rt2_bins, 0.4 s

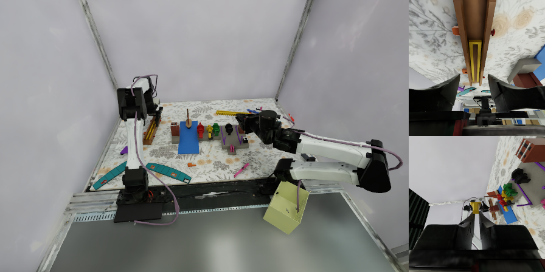R 235 -139 239, 97 17 -15, -14 -4 -99, 10. L 439 324 58, 0 2 -100, -13 -99 -2, 75. Camera -381 67 707, 73 -6 -69, -8 -100 0

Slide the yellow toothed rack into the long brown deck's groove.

0 127 129 127 127 129 129 255 126 129 127 127 130 128 32
